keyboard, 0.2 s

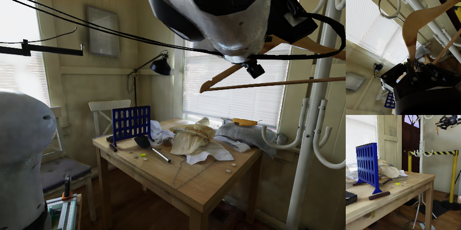R 202 -44 490, 45 15 88, 48 79 -37, 20. Camera 443, 0 23 97, 100 -1 0

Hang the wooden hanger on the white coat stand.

> d20 r11 s7 i5 e3 x20
